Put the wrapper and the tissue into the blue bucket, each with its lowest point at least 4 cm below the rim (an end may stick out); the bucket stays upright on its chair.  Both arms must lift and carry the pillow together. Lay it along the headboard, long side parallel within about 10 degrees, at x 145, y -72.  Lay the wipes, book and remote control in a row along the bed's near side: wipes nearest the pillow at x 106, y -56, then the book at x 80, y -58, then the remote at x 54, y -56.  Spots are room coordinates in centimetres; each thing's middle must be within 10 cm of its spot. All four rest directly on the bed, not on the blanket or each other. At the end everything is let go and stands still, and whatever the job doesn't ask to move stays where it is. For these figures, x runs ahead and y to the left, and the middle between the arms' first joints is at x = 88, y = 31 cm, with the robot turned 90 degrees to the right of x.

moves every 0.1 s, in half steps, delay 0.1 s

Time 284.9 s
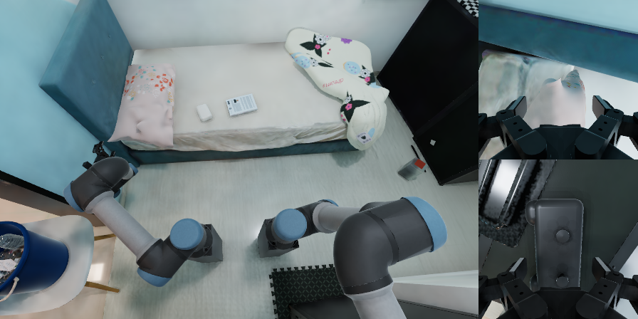C562 R622696156500600500559500420085 L293786423486526596471407521085

R500536500
R500536500
R500536500
R499536503
R501536502
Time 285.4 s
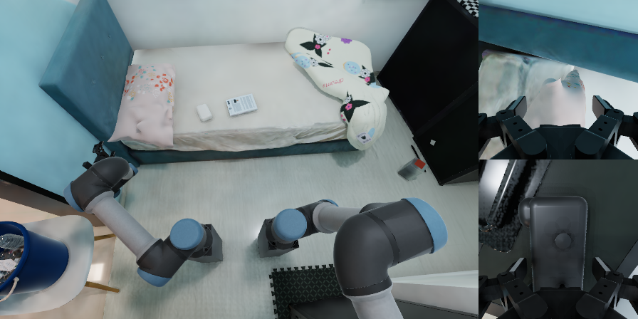C562 R622702156500600500559500420085 L293786423486526596471407521085

R501536502
R500524500
R498512501
hold
hold
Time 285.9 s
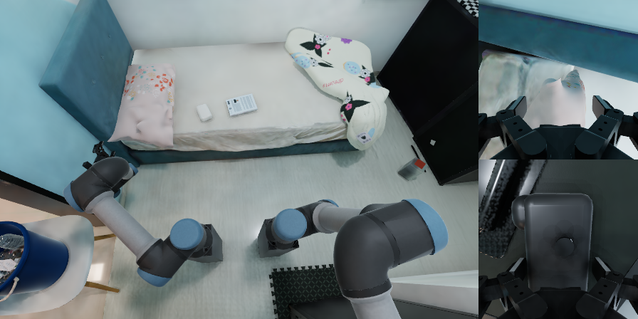C562 R622707156500600500559500420085 L293786423486526596471407521085

R501502502500500500460
R500500500500500500460
R500500500500500500460
R500500500500500500460
R500500500500500500460
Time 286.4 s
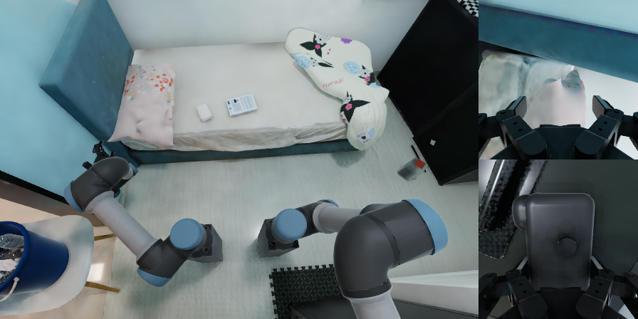C562 R622708156500600500559500420071 L293786423486526596471407521085

R500500500500500500460
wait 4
R500476500
R500454500
R502420510500502500490
R501402519
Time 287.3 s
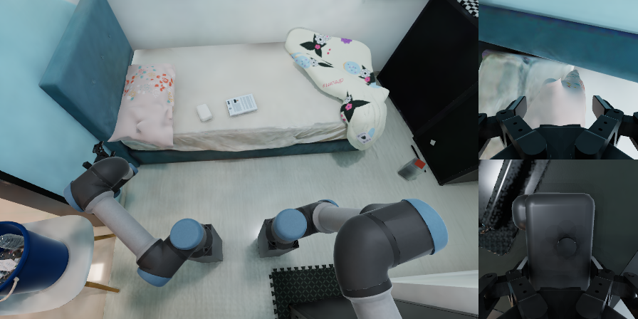C562 R622702156500600501559500419071 L293786423486526596471407521085

R502396553500508500490
R501404579498512501490
R505414604498516501490
R504420606497516499490
R503424611499518498490
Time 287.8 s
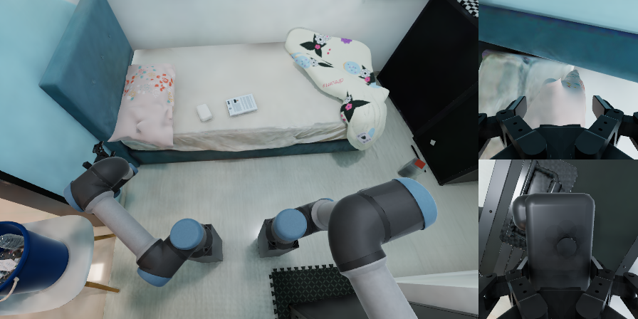C562 R622684171499600501553501415071 L293786423486526596471407521085

R501426611499518498490
R504426613498518501490
R504428613498516501490
R504428613498516501490
R501428611500516500490
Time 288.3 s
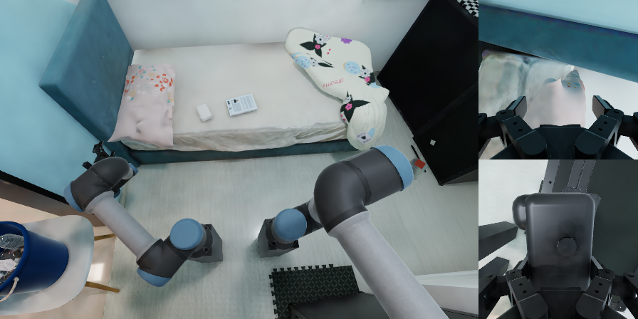C562 R623666198500600500539500408071 L293786423486526596471407521085

R501426611500516500490
R501426611500516500490
R502426613497516499490
R501426611497518499490
R501424611497518499490
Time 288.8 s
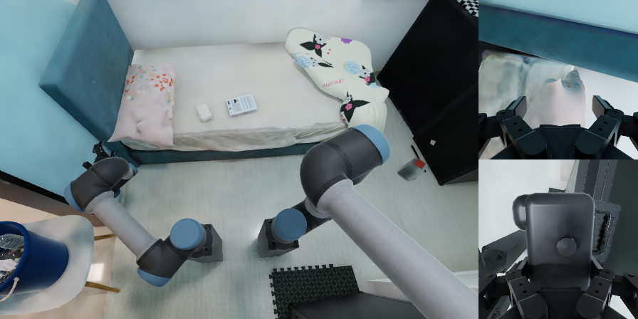C562 R623653220500600501528501404071 L293786423486526596471407521085

R501424611497518499490
R502426613497516499490
R501426611499516498490
R501426611500516500490
R501426611500516500490
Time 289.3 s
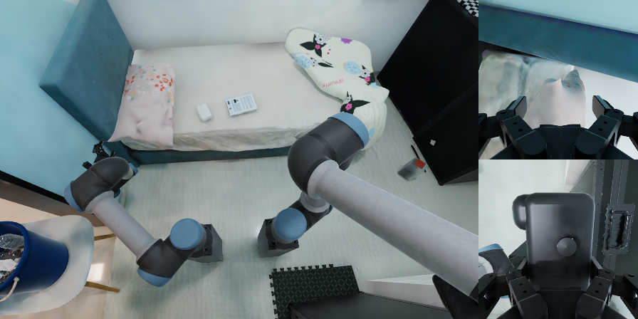C562 R623637245500600501515501401071 L293786423486526596471407521085

R499450574498510501490
R498476533
R497496503
R499496503
R499496503
R499496503
R499496503
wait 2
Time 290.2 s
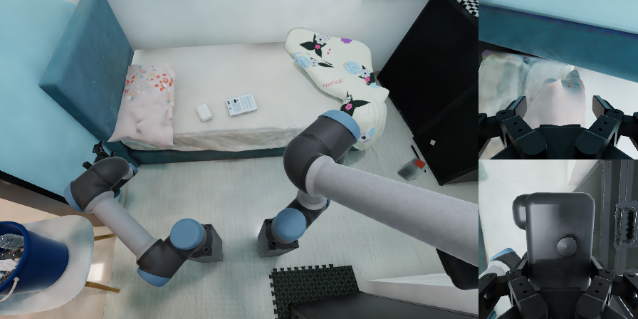C562 R624630256500600500509500400071 L293786423486526596471407521085

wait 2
R504500500
R520504501500496500490
R542510503500490500490
R569518507500484500490
R594524514500478500490
R616532527500474500490
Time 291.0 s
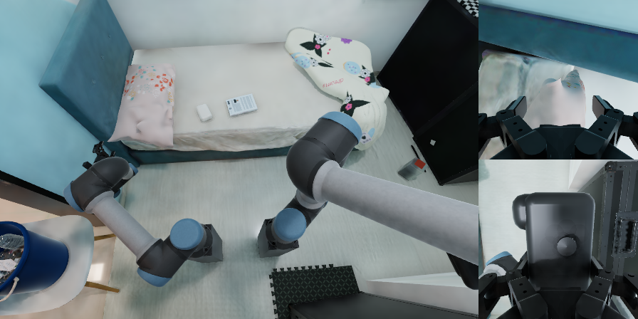C562 R632631257500600500516500401071 L293786423486526596471407521085

R638542544500470500490
R656554567500466500490
R671566595500462500490
R680578628500458500490
R684592666500454500490
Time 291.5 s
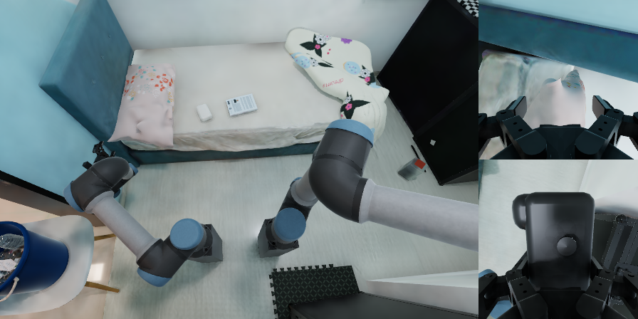C562 R669644275500600500544500410071 L293786423486526596471407521085

R679608706500452500490
R663624747500450500490
R600586669501468502490
R582594695501466502490
R572614745500462500490
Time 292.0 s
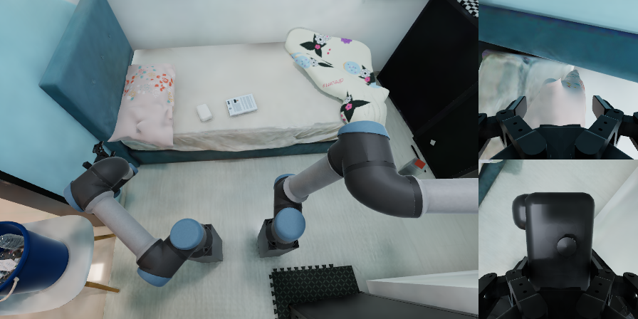C562 R699665317500600500569500428071 L293786423486526596471407521085

R559604720500466500490
R530612733500466500490
R503634779501460502490
R498620750500464500490
R465626753500464500490
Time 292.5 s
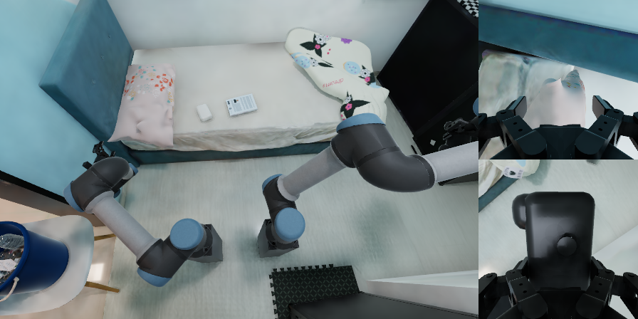C562 R707691373500600500587500451071 L293786423486526596471407521085

R426646784500462500490
R430630752501466502490
R398634741501466502490
R356654760500462500490
R366636730500466500490
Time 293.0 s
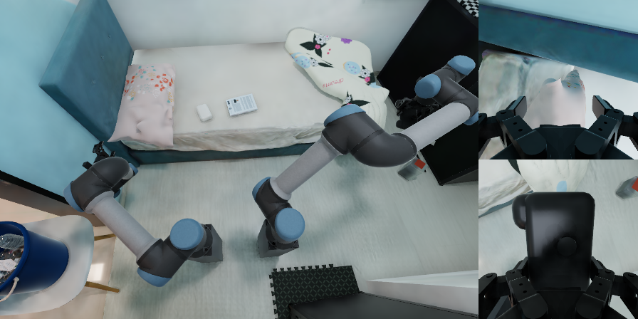C562 R691718428500600500597500476071 L293786423486526596471407521085

R341634707500468500490
R304650710500464500490
R324634684498468501490
R313632656498470501490
R282642649501470502490
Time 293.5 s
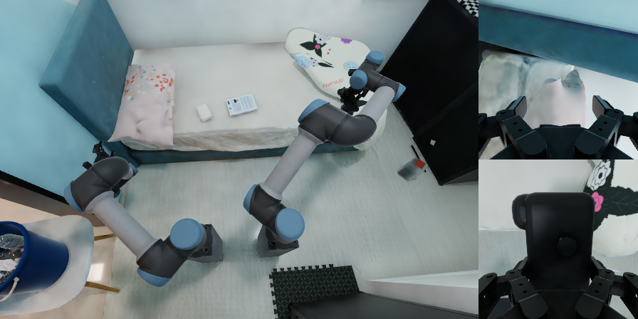C562 R652749476500600500600500503071 L293786423486526596471407521085

R306628629501472502490
R306618601500474500490
R292624589498474501490
R315610576498478501490
R331600557498480501490
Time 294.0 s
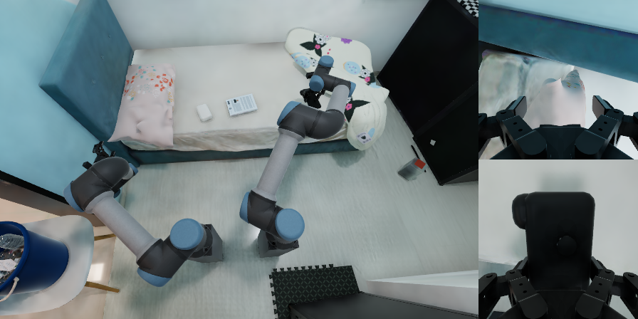C562 R605778503500600500597500524071 L293786423486526596471407521085

R328598545500478500490
R285622549500474500490
R326598528500480500490
R373576516500486500490
R423548507500490500490
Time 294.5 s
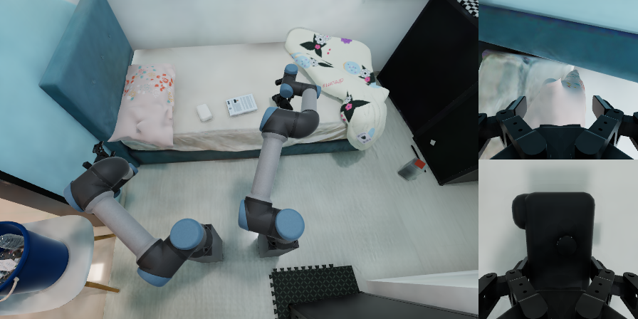C562 R564799513500600500591500540071 L293786423486526596471407521085

R466526501
R491512499
R499508498
R499508498
R499508496
R499508498
R499506498
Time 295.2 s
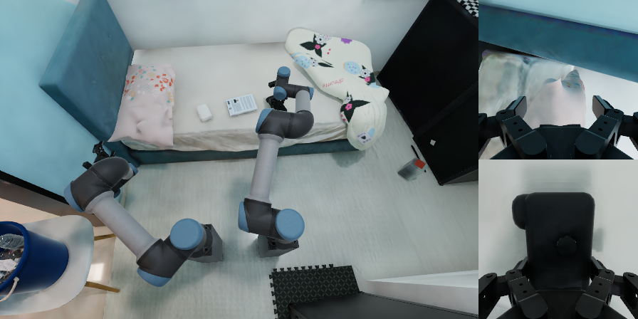C562 R560802513500600500591499542071 L293786423486526596471407521085

R499504498
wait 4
R500500500
R500502500
R500504500
R501506502
R500508500
R500508500
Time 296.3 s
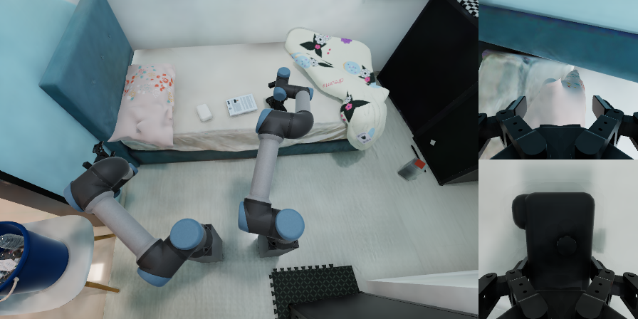C562 R560803513500600500591500543071 L293786423486526596471407521085

R499508498
R500508500
R500510500
R500512500
R500510500
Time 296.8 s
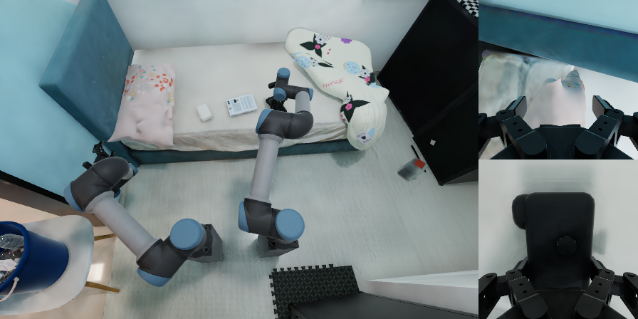C562 R560804513500600500591500543071 L293786423486526596471407521085

R500510500
R500508500
R500510500
R500510500
R500510500
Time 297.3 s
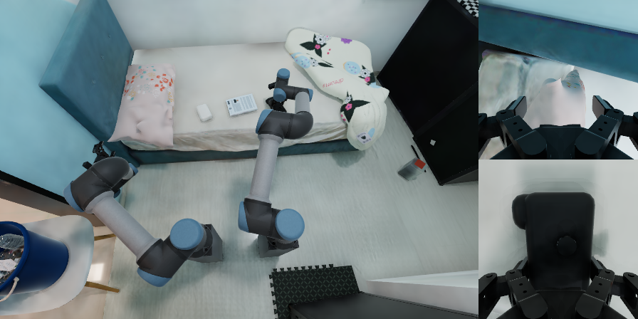C562 R560806513500600500591500543071 L293786423486526596471407521085

R500510500
R500510500
R500510500
R500508500
R500508500
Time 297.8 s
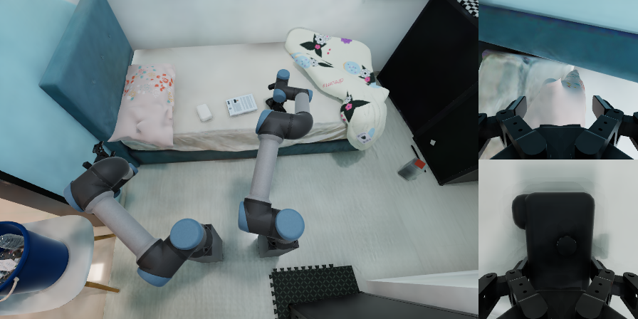C562 R560807513500600500591500543071 L293786423486526596471407521085

R500510500
R500508500
R500508500
R500508500
R500508500
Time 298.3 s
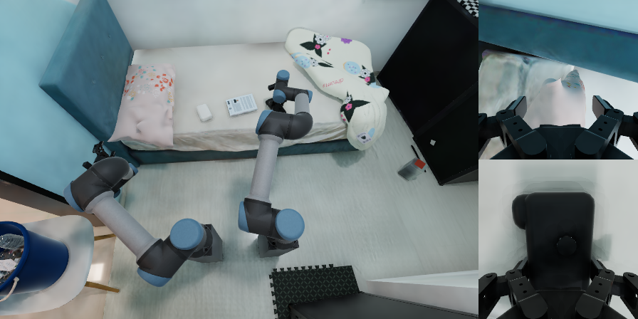C562 R560808513500600500591500543071 L293786423486526596471407521085

R500500500
hold
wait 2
R500498500
hold
R500498500500500500514
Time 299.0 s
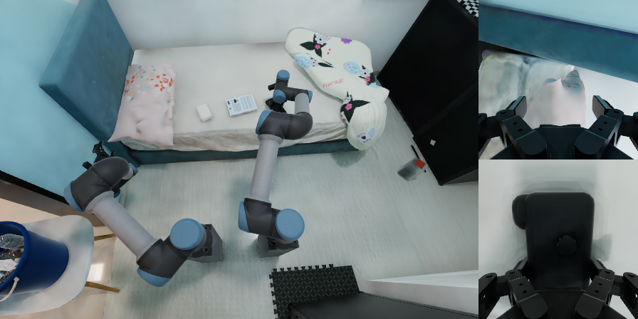C562 R560808513500600500591500543071 L293786423486526596471407521085

R501498502500500500513
R501498502500500500513
R500498500500500500510
hold
hold
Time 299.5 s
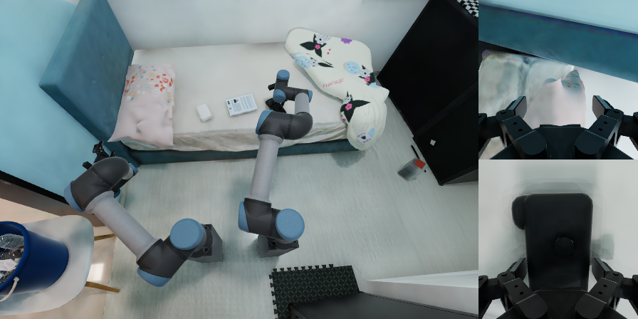C562 R560808513500600500591500543084 L293786423486526596471407521085

hold
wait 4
R501472502
R500446500
R500408500
R499390498
